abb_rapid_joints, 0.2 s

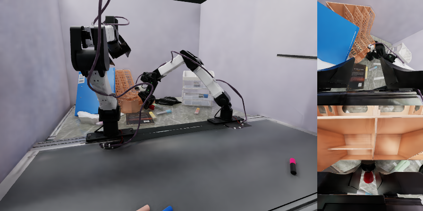R joints 41 132 102 -31 -2 -4, 394 45 24, 35 35 -87, 71 -70 0, 41. L joints -15 49 64 -31 -5 -34, 282 226 346, 94 -17 -29, 0 -86 52, 87. Camera -677 316 307, 92 -31 -24, -32 -95 0
T_ROB_R: MoveAbsJ [40.7,131.9,101.6,-30.8,-2.4,-3.6], vmax, fine, tool0;
T_ROB_R: g_MoveTo 40.9;
T_ROB_L: MoveAbsJ [-15.4,49.4,63.5,-31.0,-4.8,-33.6], vmax, fine, tool0;
T_ROB_L: g_MoveTo 86.8;

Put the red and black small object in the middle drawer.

T_ROB_R: MoveAbsJ [40.5,131.0,102.3,-32.6,-2.7,-3.6], vmax, fine, tool0;
T_ROB_R: g_MoveTo 25.9;
